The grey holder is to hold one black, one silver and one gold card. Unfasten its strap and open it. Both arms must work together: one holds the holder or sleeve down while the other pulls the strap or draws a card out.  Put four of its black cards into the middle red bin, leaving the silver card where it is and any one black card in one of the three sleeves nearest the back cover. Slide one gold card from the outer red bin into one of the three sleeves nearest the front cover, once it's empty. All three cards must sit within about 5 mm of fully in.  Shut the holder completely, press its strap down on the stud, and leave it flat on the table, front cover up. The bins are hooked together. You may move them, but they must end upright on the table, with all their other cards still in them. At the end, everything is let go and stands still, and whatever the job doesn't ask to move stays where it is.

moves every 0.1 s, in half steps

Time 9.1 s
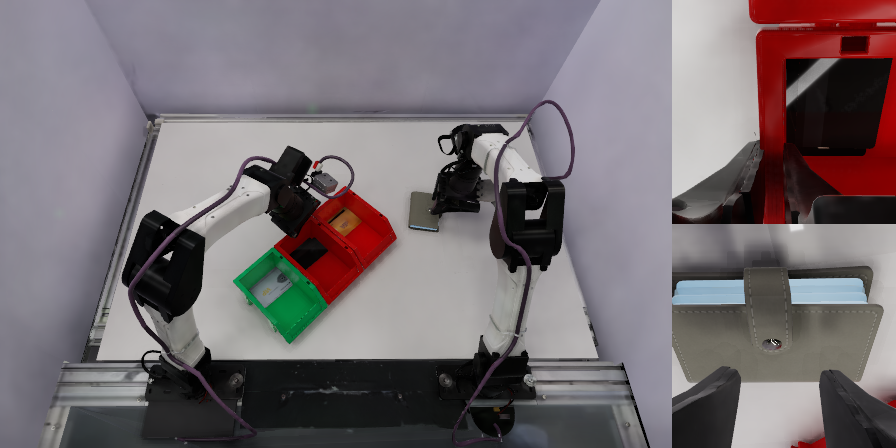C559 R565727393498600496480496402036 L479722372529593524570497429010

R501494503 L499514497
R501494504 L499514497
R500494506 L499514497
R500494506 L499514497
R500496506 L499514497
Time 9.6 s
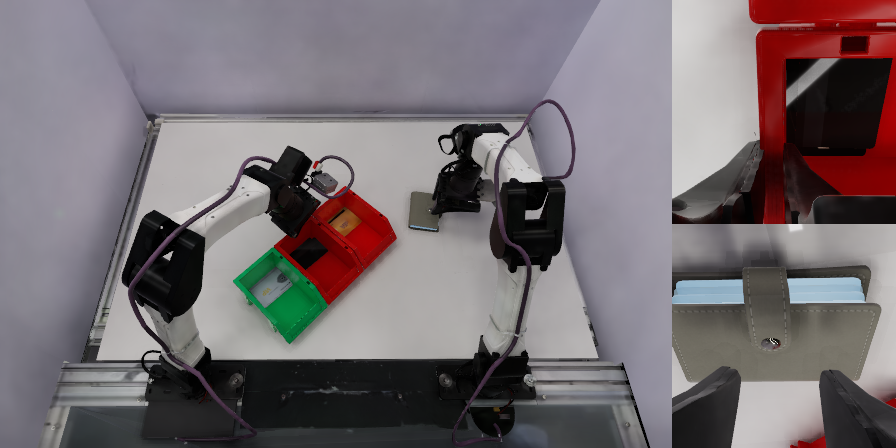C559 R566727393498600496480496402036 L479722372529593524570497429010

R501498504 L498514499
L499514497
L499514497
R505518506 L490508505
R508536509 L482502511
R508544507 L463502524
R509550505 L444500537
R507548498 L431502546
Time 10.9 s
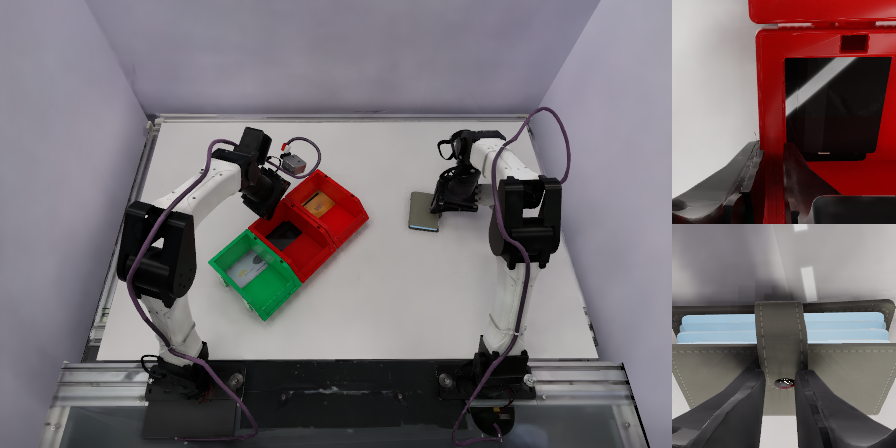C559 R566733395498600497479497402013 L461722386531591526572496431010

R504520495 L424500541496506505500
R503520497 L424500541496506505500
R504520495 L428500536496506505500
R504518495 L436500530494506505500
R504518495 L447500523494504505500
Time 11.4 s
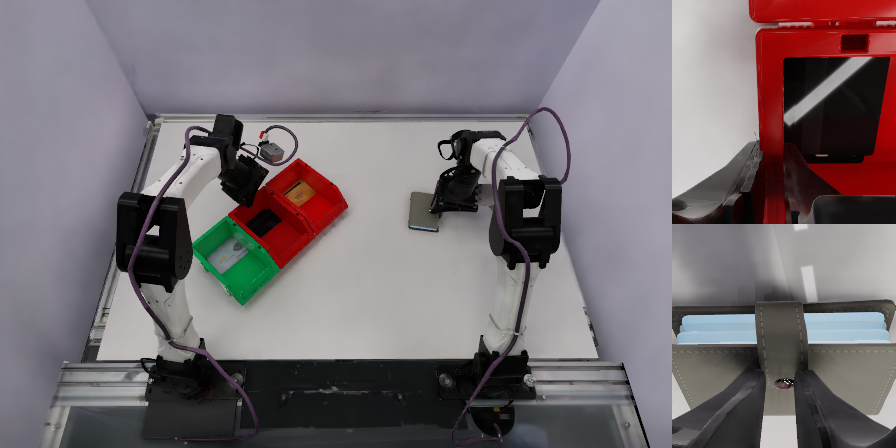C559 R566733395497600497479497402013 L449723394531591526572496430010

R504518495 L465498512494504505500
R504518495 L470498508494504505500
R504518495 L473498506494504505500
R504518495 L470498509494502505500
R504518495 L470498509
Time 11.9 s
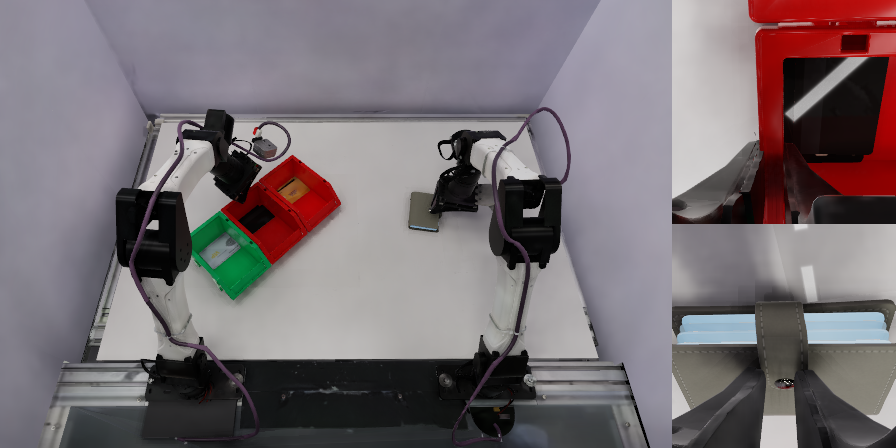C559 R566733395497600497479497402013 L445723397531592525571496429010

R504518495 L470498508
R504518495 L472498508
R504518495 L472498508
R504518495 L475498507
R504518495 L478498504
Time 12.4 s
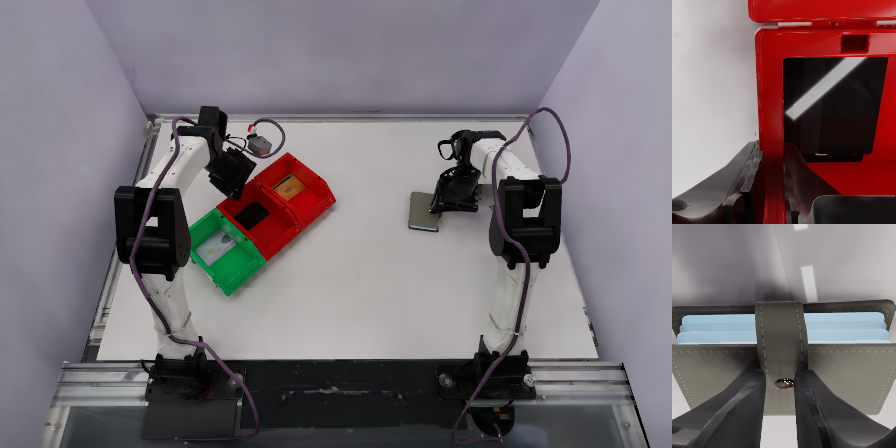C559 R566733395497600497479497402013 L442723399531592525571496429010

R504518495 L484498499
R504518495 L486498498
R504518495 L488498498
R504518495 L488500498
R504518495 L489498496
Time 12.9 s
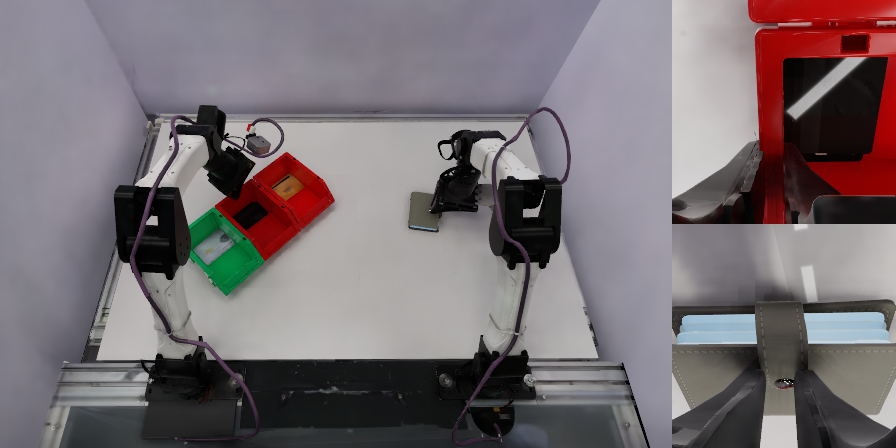C559 R566733395497600497479497402013 L441723400531592524570496429010

R504518495 L491498495
R504518495 L493500496
R504518495 L497498497
R504518495
R504518495
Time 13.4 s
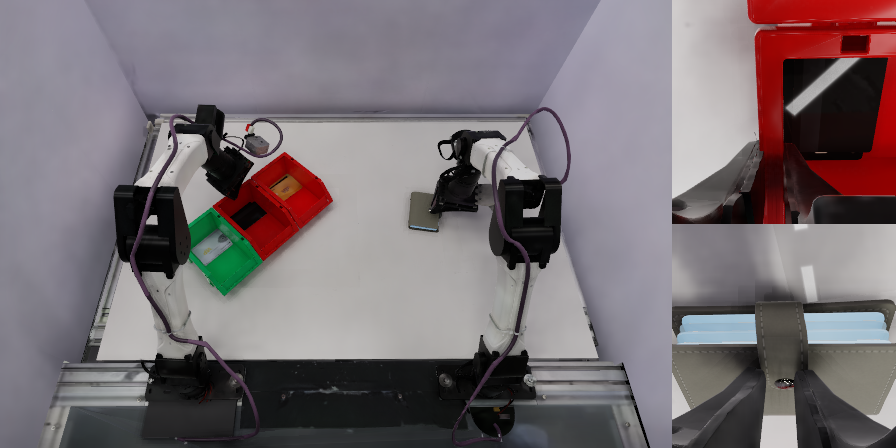C559 R566733395497600497479497402013 L440723400529593524570496429010

R504518495
R504518495
R504518495
R504512495 L503500499501500498527
R504504495 L503500499501500498527
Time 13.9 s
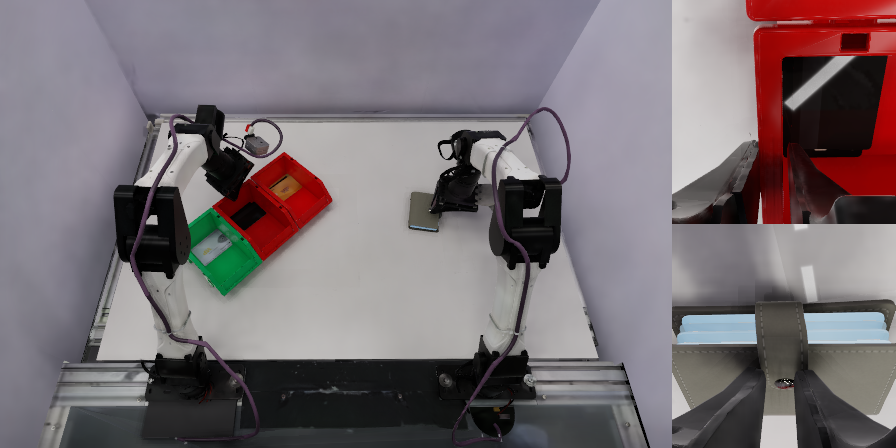C559 R566733395497600497479497402013 L439723399529593523571496429024

R504498495 L504498501501500498522
R504492495 L503498503
R503492497501498498523 L503468503
R503492497501498498523 L505438504
R503492497501498498518 L505422504
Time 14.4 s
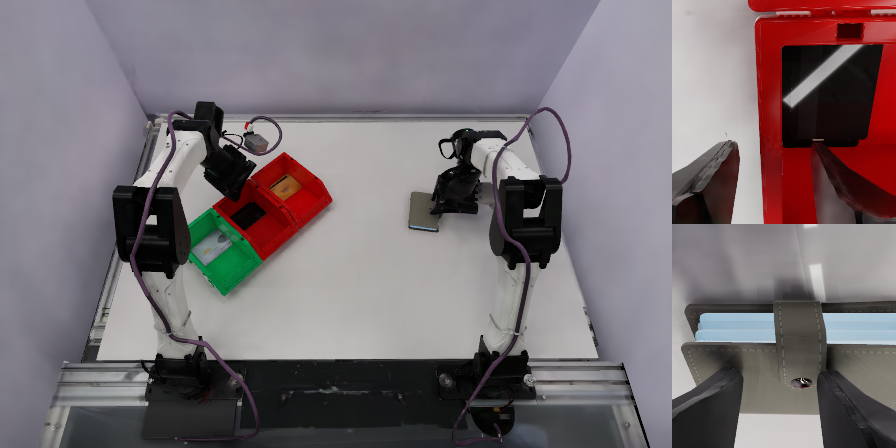C559 R567733397497600500479500402035 L439719400529593523571496429036

R502494482494498498500 L514412496501498496500
R502494482492498498500 L526416479495494494500
R502494482494498498500 L530426472494494494500
R502494482494498498500 L552442460490488491500
R502494482494498498500 L573460447487482488500
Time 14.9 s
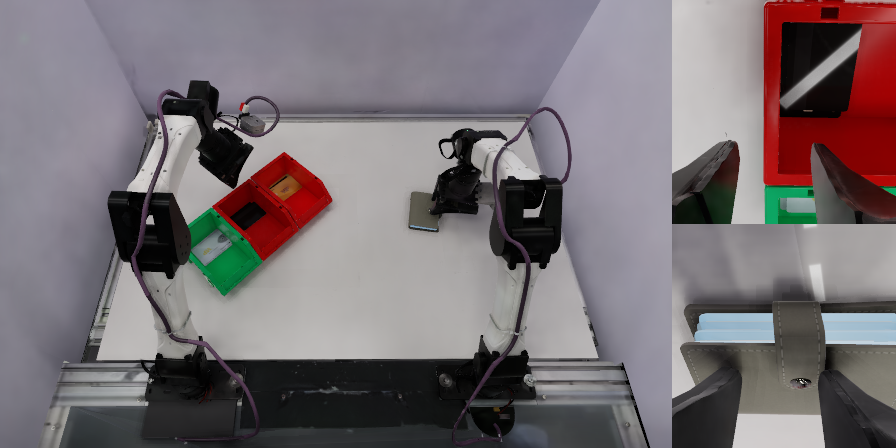C559 R567733396498600499479498402036 L441707399529593523574494433036

R501496484494498498500 L592470439486478485500
R499494497 L576468450491482489500
R497498510 L573472447492478487500
R498502514508500502500 L572478445490474486500
R498506514508500502500 L582484438486472485500
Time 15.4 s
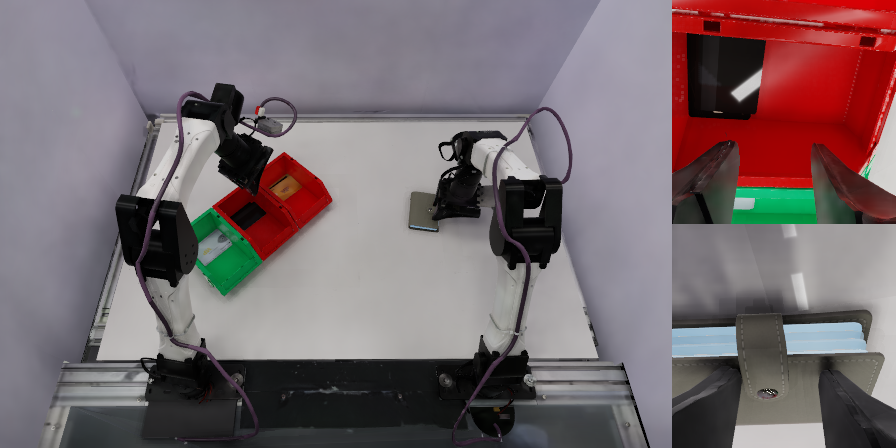C559 R567733392499600494480494402036 L455704391531593519580485442036

R497506516508500502500 L569484452492478487500
R497508518508500500500 L575482454492478485500
R495512517508500502500 L576482452492474485500
R497516518508500500500 L587480448491472482500
R497516518508500502500 L573480460494478486500
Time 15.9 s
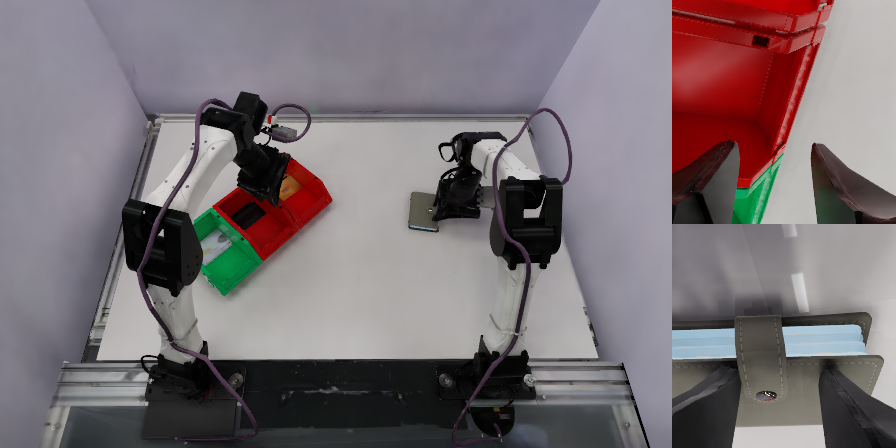C559 R567733392499600494480494402036 L468703382533593516586477454036

R497516518508500502500 L580480460495478484500
R498516518508500502500 L578482459493474483500
R497516518508500502500 L589482450491472481500
R497516518506500502500 L573482460495478484500
R497516518506500502500 L578480457495478482500
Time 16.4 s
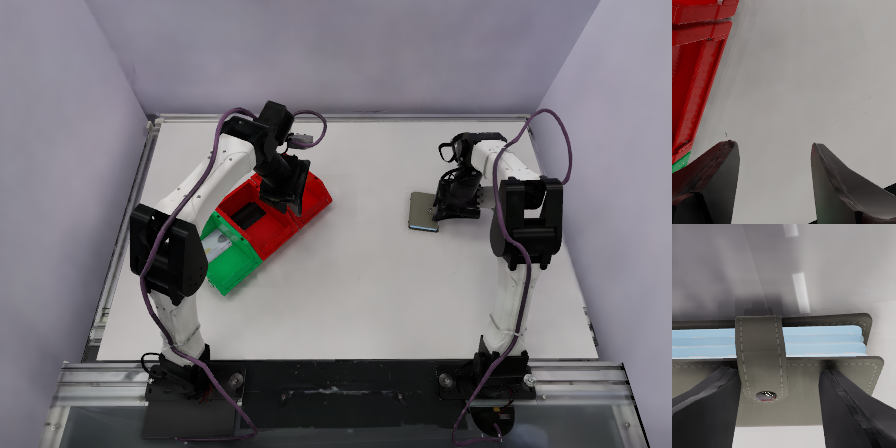C559 R567733392499600495480494402036 L479702375535592514589471466036

R497514518506500502500 L580480458493474481500
R497514516 L589482448491472481500
R496514513 L576482459493478483500
R498514514 L578486457493478481500
R498512514 L578490459493474481500
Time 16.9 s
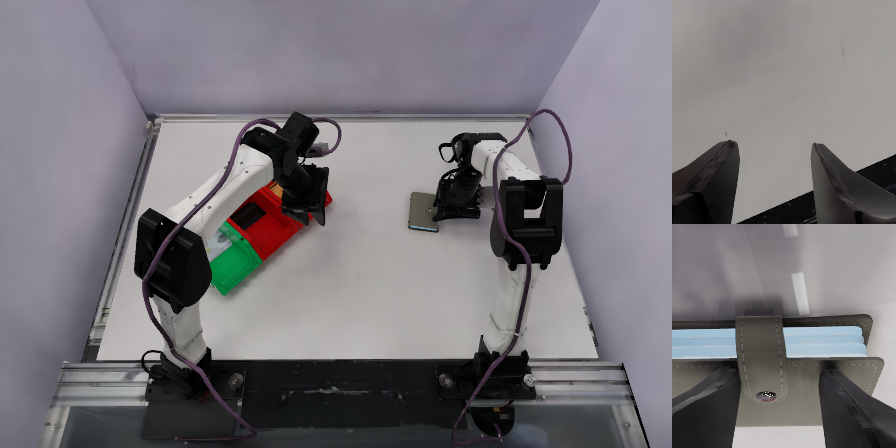C559 R567734392499600495481495402036 L493702368539591514591464480036

R498512514 L586492451491472481500
R498512514 L571488459495478482500
R498512514 L576492459495478482500
R498512514 L575498461493474481500
R498512514 L583502455491470481500
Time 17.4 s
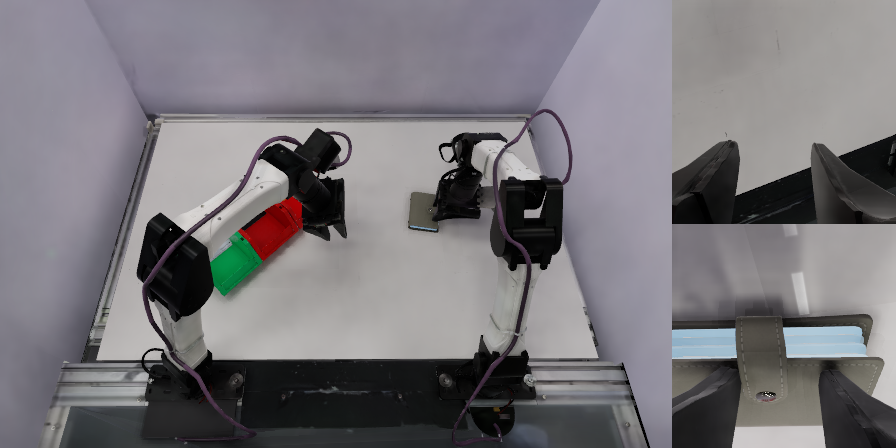C559 R567734392499600495481495402036 L505703360542590513591458495036

R498512514 L570500465495476484500
R498512514504502501476 L572502464495478482500
R498512514504502501476 L571506468497474482500
R497512510502502501483 L575514462495472482500
R498512499498502499493 L564508468497478484500
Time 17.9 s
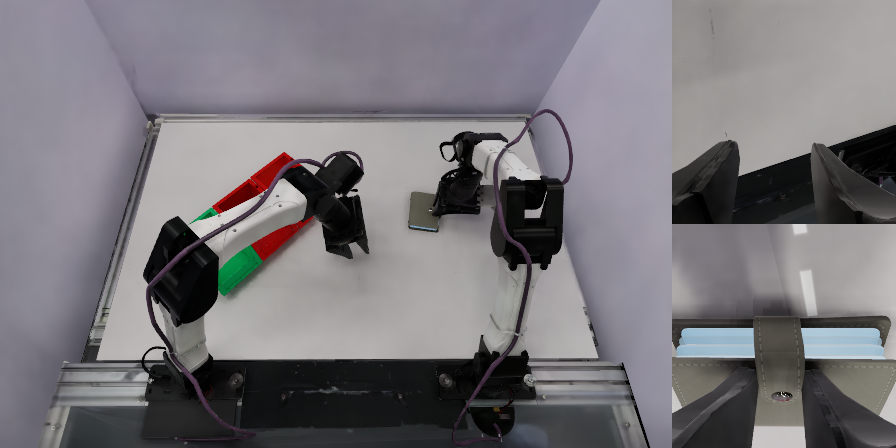C559 R568734394499600498480497402020 L517708352545589512588454509036

R498512499498502499493 L563502472499480483500
R498512499498502499493 L553498483501480484500
R498512499 L548504481500482485500
R498512499 L541504481500484487500
R498512499 L539502483499488489500
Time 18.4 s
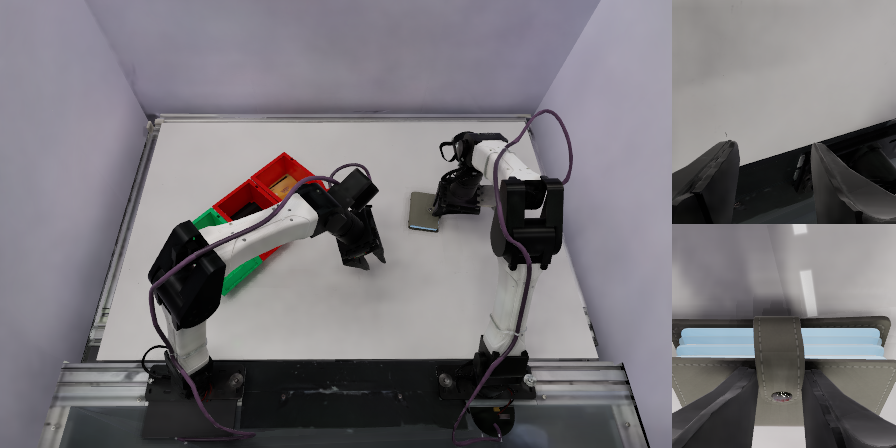C559 R568734394498600498480497402020 L525710347548587513585450518036

R498512499 L532502485501490490500
R498512499 L527504487500492492500
R498512499 L525508487500492492500
R498512499 L523508486500492494500
R498512499 L525510487500494494500
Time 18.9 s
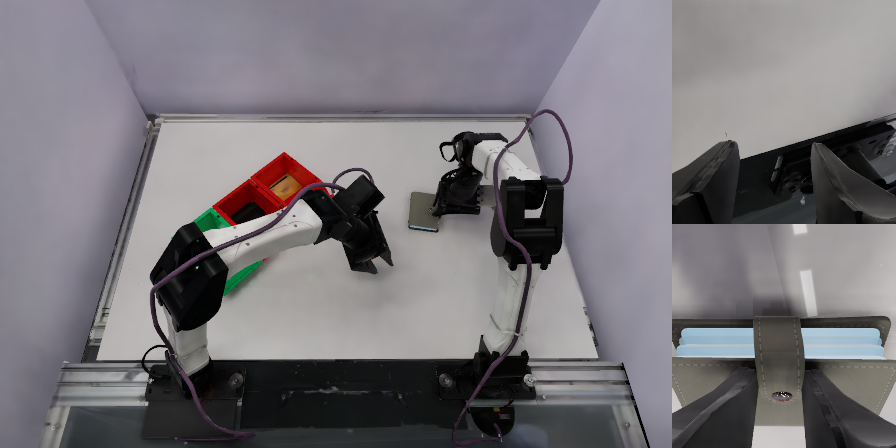C559 R568734394498600498480498402020 L529710346550585515582448523036

R498512499 L520508489502496494500
R498512499 L515508492
R498512499 L511510493
R498512499 L506510494
R498512499 L507510492
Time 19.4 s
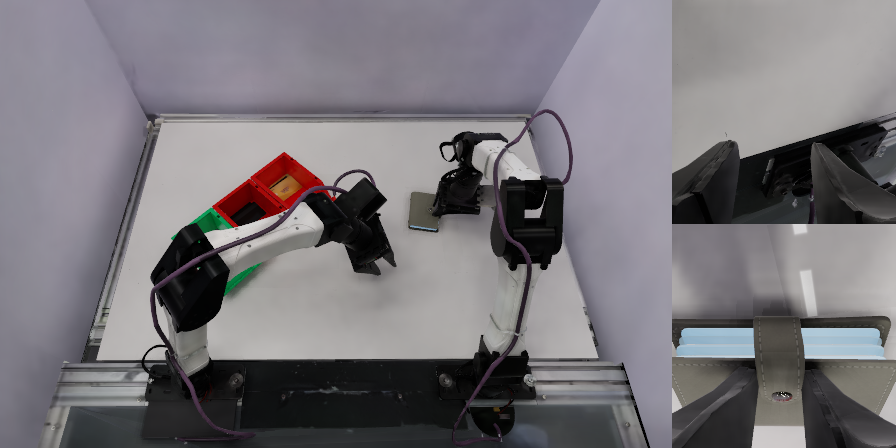C559 R568734394498600498480498402020 L530711345551585515581447524036

R498512499 L506508494
R498512499 L505500497
R498512499 L506494502
R498512499 L501494503
R498512499 L500496500
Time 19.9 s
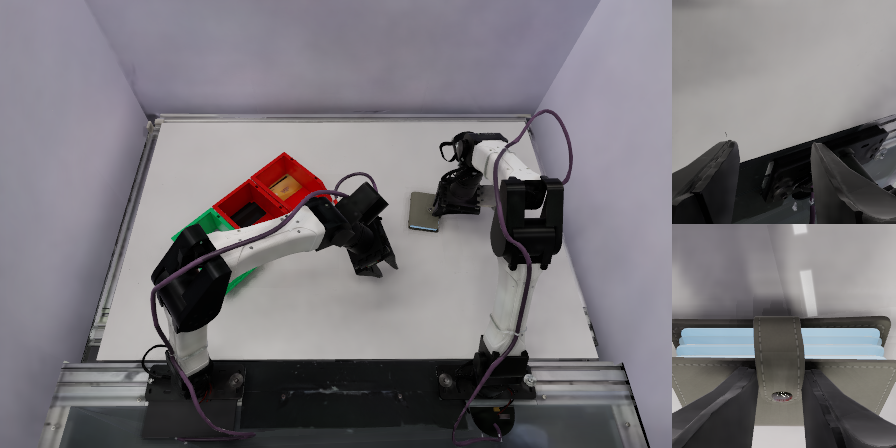C559 R568734394498600498480498402020 L531712345552584516581446524036

R498512499
R498512499
R498512499
R498512499
R498512499
R498512499
R498512499
R498512499
R498512499
R498502499
R498492499
R499488477498494499490
R500484454498488499490
R500486427498478499490
R502486400496470501490
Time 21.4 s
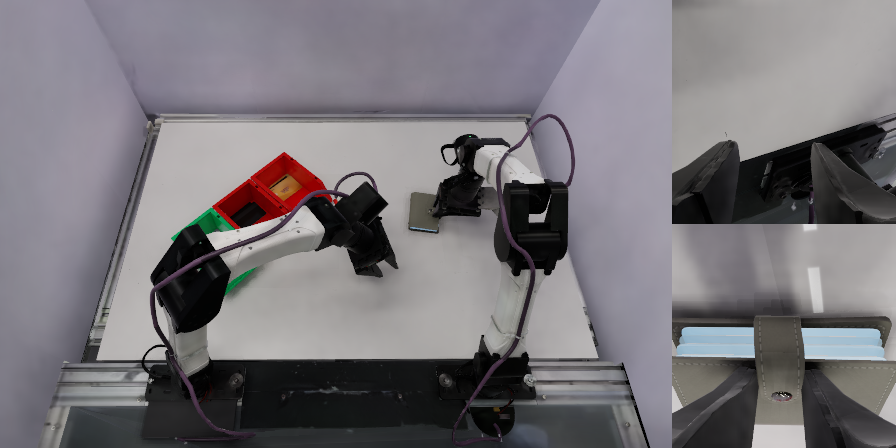C559 R567733392498600503483503401020 L531711345552584516581446523036

R502490398490470499490
R504490394486470498490 L523516507497500501464
R504490399486470498490 L548532513497500501464
R505488397489468496490 L569542521497500501477
R507490383485466495490 L587554529
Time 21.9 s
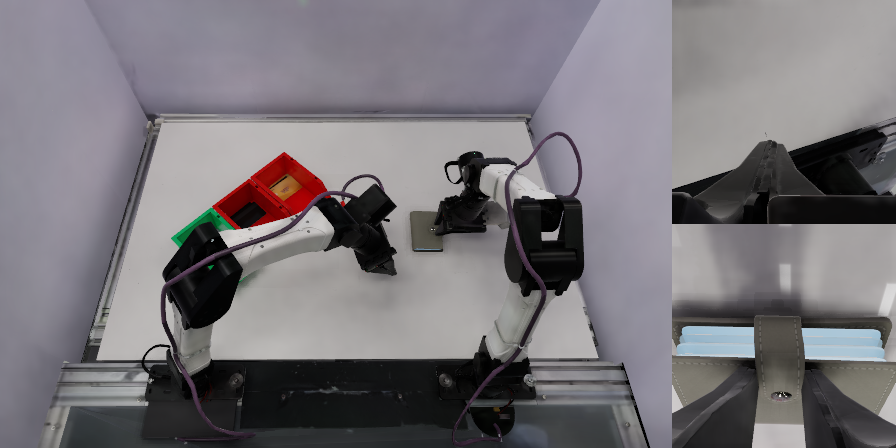C559 R567733378497600504497503400020 L536715345551585514582447523000

R508490381487464496490 L590556534
R507490389487466496490 L583544536503496497500
R508488394487468494490 L573534533506496495500
R507488404489470495490 L560526529506496494500
R508488413489472495490 L550520528504498493500
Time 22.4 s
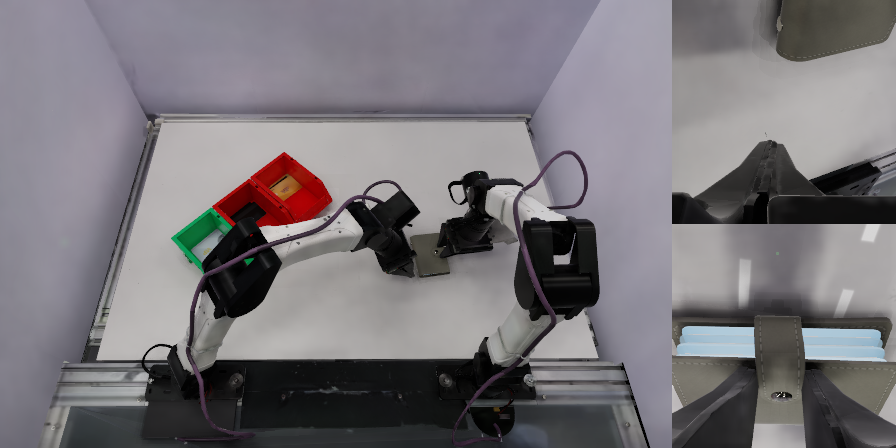C559 R568733363497600502512502401020 L546723347550586514582448524000

R508488421491474495490 L544518526504498495500
R506486439491478495490 L538514525504498495500
R505490449491482495490 L537516524
R505492458491484495490 L536518520
R504494459491486495490 L538520520
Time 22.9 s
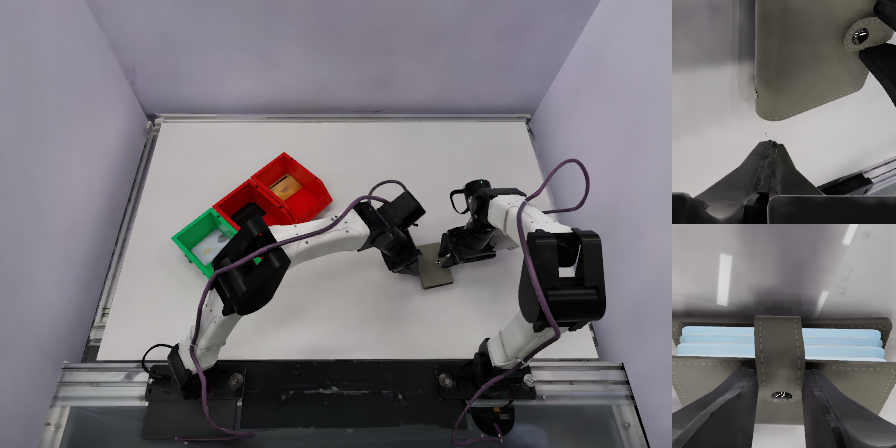C559 R568733358497600502519502402020 L550725349550585515582448524000

R505496458491488495490 L538522520
R505498456491488495490 L536522520
R506500454489488495490 L536520520
R506502454487488494490 L533518521
R506504454485488493490 L530514518
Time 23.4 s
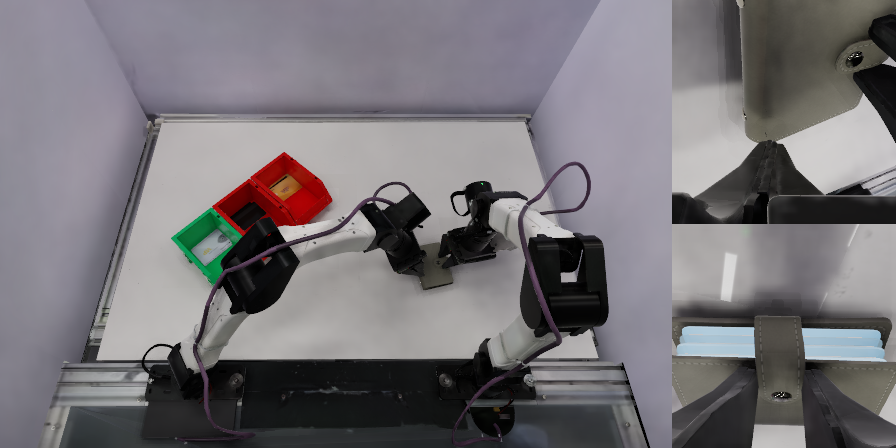C559 R568733358497600504520505402020 L553728350550585514582448524000

R508504454485490495490 L524510518
R506504454485490495490 L522508517
R508504454485490493490 L522508517
R508504454483490493490 L522508517
R508504454483490493490 L519508514
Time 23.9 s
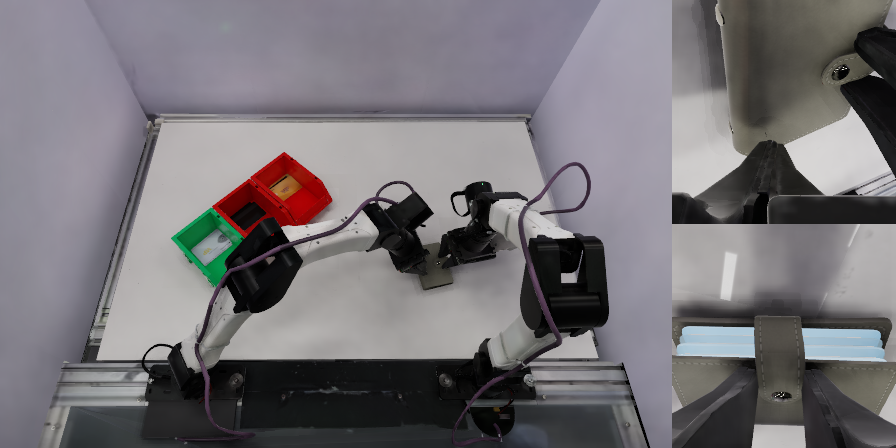C559 R568733358496600505521505402020 L555728351551585515581447524000

R508504454483490493490 L510506507
R508504454483490495490 L503502503
R508504454483490495490 L501496503
R508504454483490493490 L501496503
R508504454483492493490
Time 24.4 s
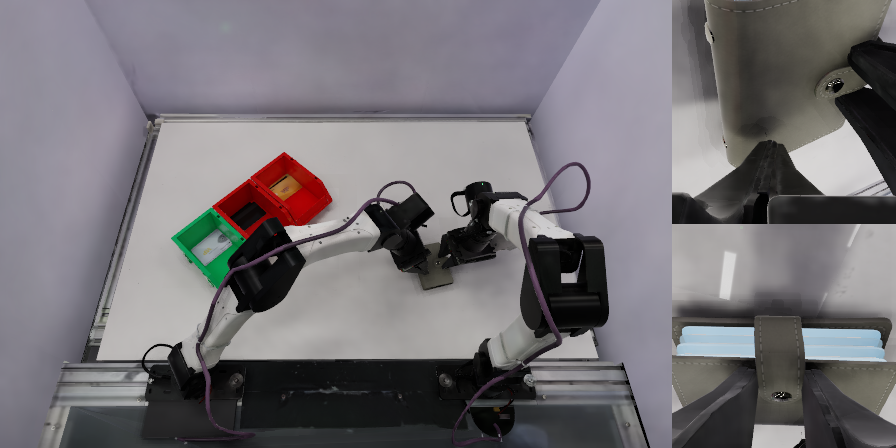C559 R568733358496600505521505402020 L556729352551584516581446524000

R508504454483492493490
R508504454483492493490
R500500500500500500490 L500500500
hold
hold
hold
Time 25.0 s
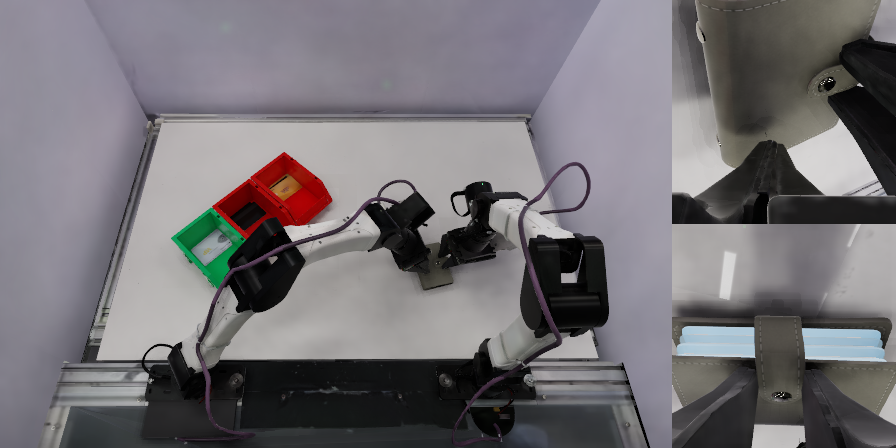C559 R568733358496600505521505402020 L556728352552584516580446524000

R501500496 L498504499
R501500496
R501494490490496497490
R503488484481492492490
R504488474481490492490
R506488468485490493490
R507486464489492495490
R508488461489492495490
R510490455489492495490
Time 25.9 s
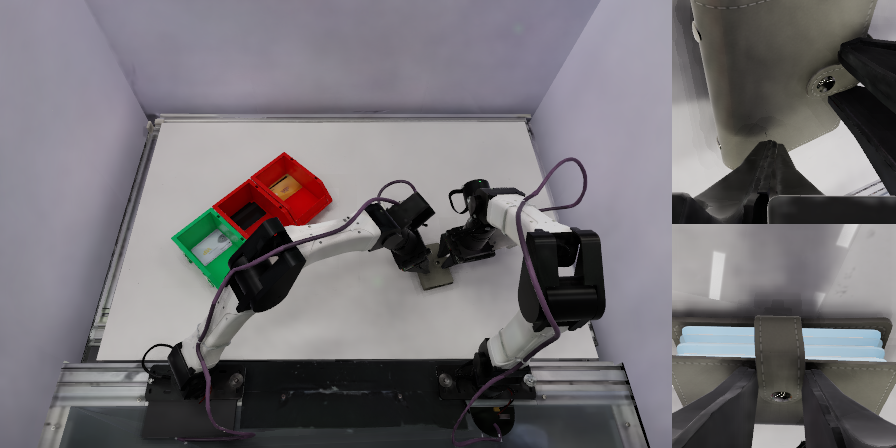C559 R568733358497600501522502403020 L556729352552584516581446524000

R512490449489492495490
R511496451489492495490
R510504455489494495490
R510504461489494495490
R510504461487494494490
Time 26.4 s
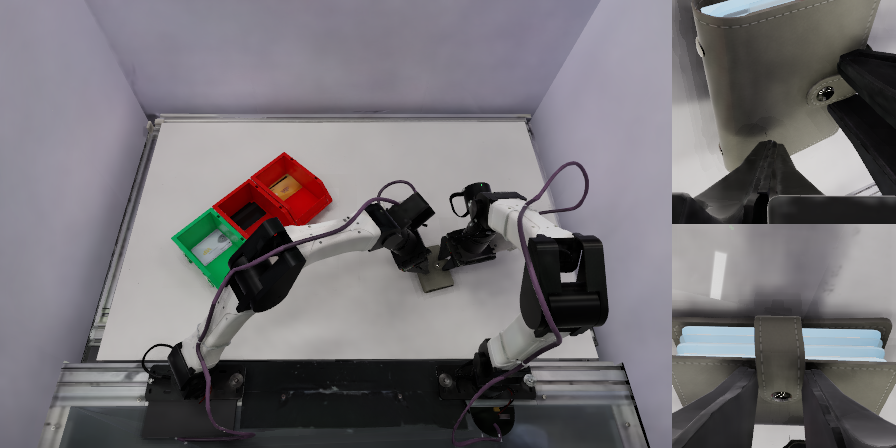C559 R568733356497600503523503403020 L556729352551584516581446524000

R510504461487494494490
R510504461487494494490
R510504461487494494490
R510504461487494494490
R510504461485494493490
R510504461485494493490
R510504461485494493490
R510504461485494493490
R510504461485494493490
R510504461485494493490
R510504461485494493490
R510504461485494493490
R505502478485494493490 L493506508
R499500496485494493490 L488512519
R501500496485494493490 L485520522
R501498496489494495490 L485528522
R502496492495496496490 L486532519
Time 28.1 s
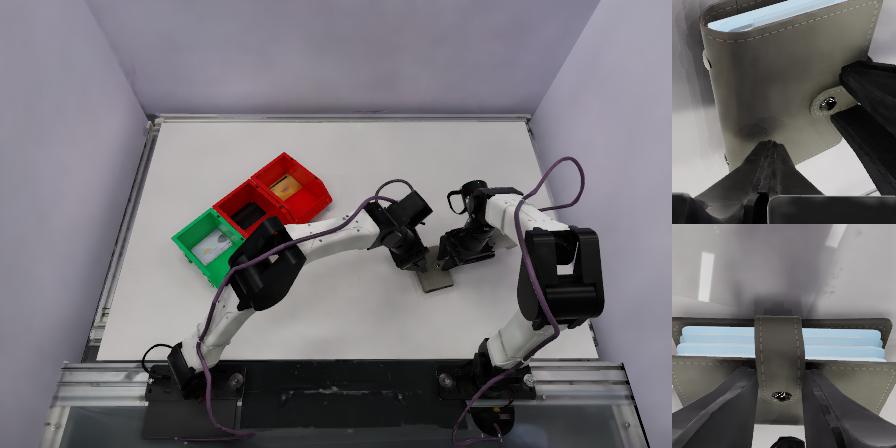C559 R568734356498600498524499403020 L555730354551584517581447525000

R502496494497496497490 L488534511
R502496494497496497490 L491538501
R502496494495496496490 L489542496
R504494495493496510490 L489538496
R506492495489496522490 L489530496
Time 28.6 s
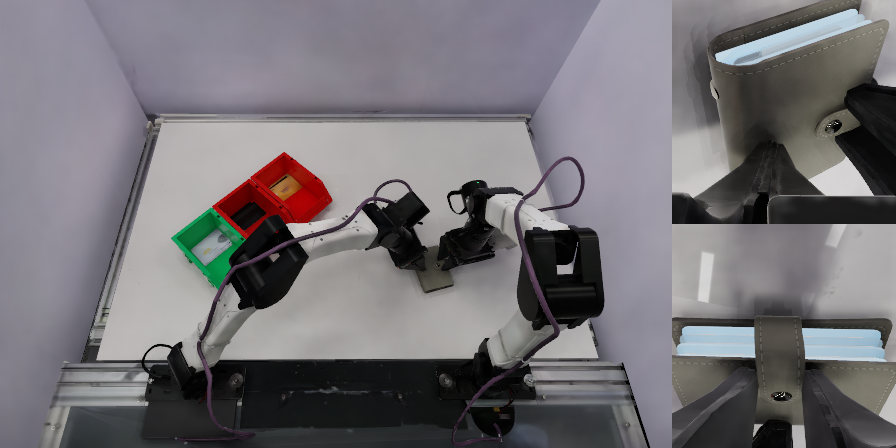C559 R568734356496600498524499403020 L555732355552584517580445525000

R506490495485496535490 L487530496
R504490495484494543490 L487530494499504504500
R506488495484494543490 L485530493498504506500
R508486496484494543490 L485530493498504506500
R509484497484494543490 L485530493498504506500
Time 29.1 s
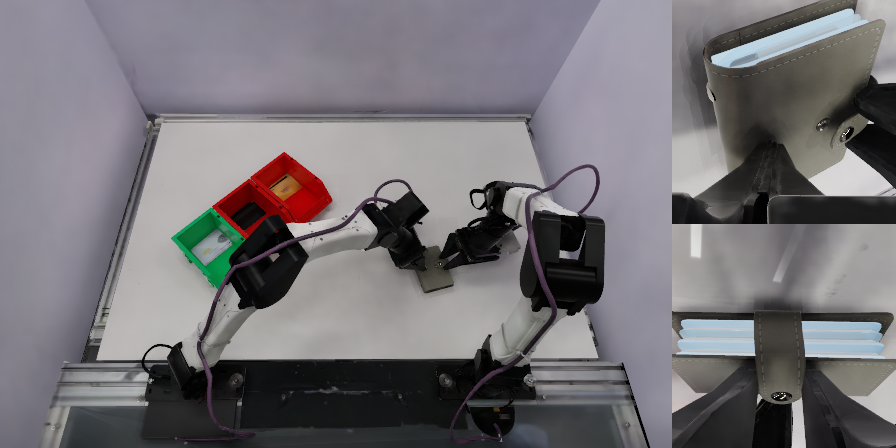C559 R568733357469595490524498403020 L555732355553583517579444524000

R511484497485494541490 L485528493498502506500
R513484498487494542490 L485526493498502508500
R517484499488494540490 L485526493500500508500
R515484498492496527490 L485526493499500510500
R513486498496496513490 L485528493499500510500
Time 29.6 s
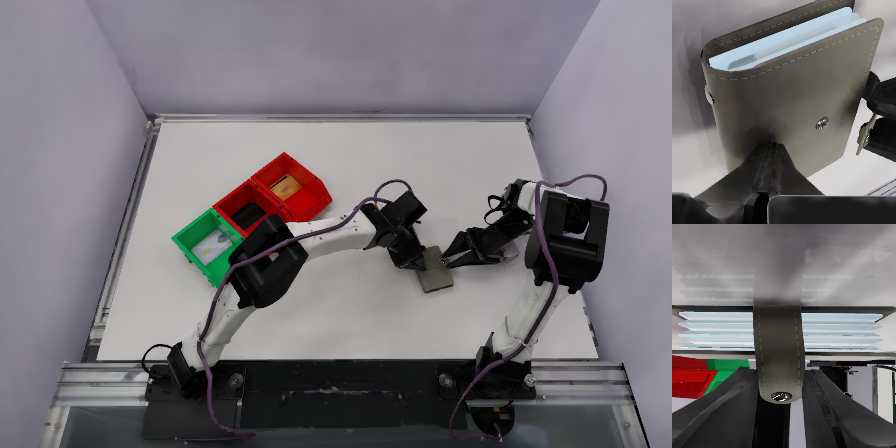C559 R569732357445582483525497403020 L555732355555582516579443524000

R513488498 L485526493499500510500
R513488500499496496490 L485526493499500510500
R513488500499496496490 L485526493499500510500
R513488500499496496490 L485526493499500510500
R513488500499496496490 L485528493499500510500
R511490499 L485528493499500510500
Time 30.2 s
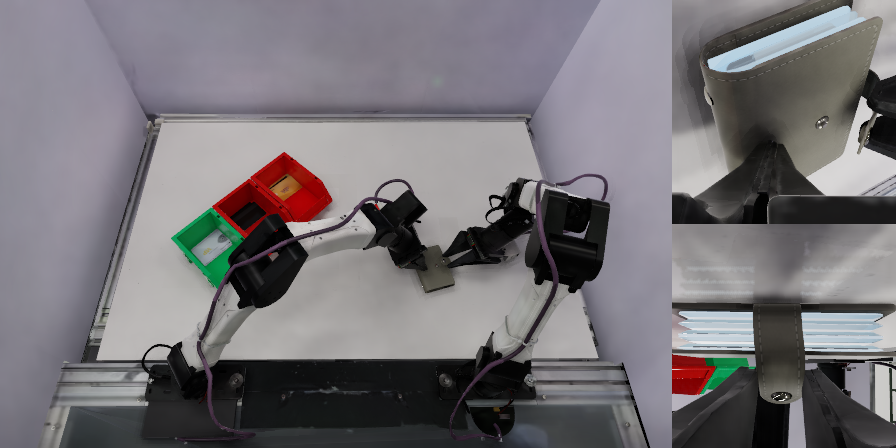C559 R570732357445582482526497404020 L556732355556581515578442523000

R509492497 L483530493500498513500
R507492498 L481530492498498512500
R505494497 L479530493498498514500
R503494497 L476528497498498514500
R503496497 L478528495498498514500
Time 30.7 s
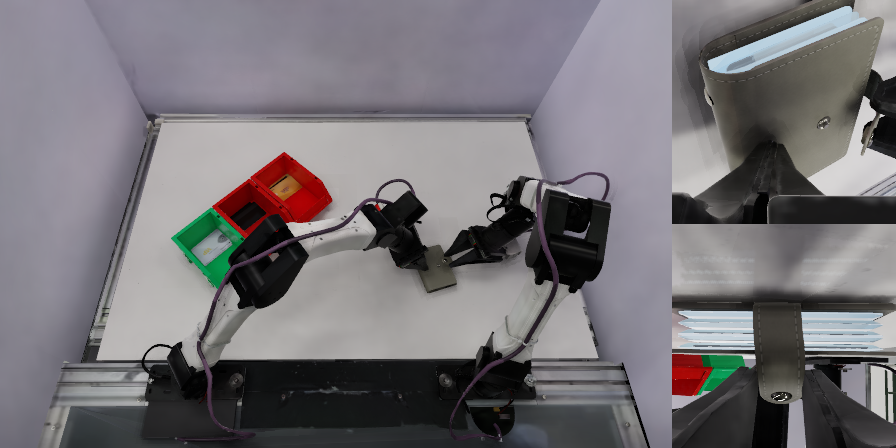C559 R570731357445582482527497404020 L557732355557581516577441522000

R501496496 L480526496498498512500
R501496496 L480526496498498512500
R501496496 L478526495498498512500
R501496496 L478526495498498512500
R501498498 L480526496498498512500
R501498498 L478526495498498512500
L478526495498498512500
L478526495498498512500
L478526495498498512500
L478526495498498512500
R501498498498500499517 L478526495498498512500
R501498498498500499517 L478526495498498512500
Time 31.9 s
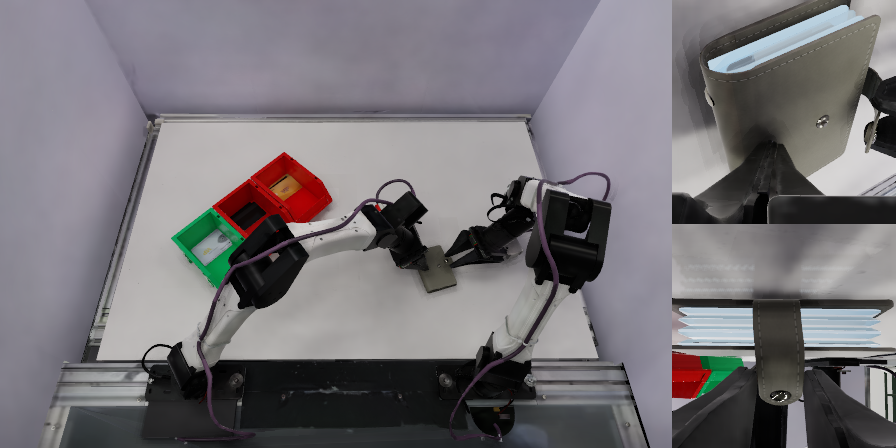C559 R572731356448583481527495404028 L557732355557581516577441522000

R499496497499500502515 L478526495498498514500
R485496508504500508500 L479524493496498511500
R481496509503500509500 L478524495496498511500
R482496509503500509500 L478524495496498511500
R485496508504502508500 L479524493496498513500
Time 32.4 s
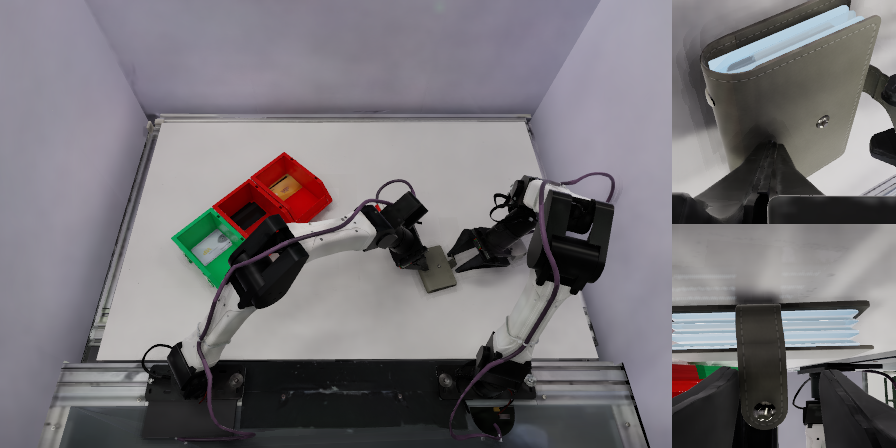C559 R573731356449584480527494404036 L557732355557581516577441522000

R487498508504502508500 L479502493496498511500
R489500509505500506500 L479482493496498511500
R500496508508500488500 L463468491498498506514
R512492510511500472500 L448454486501498498512
R522490511516500457500 L423456478505498485511
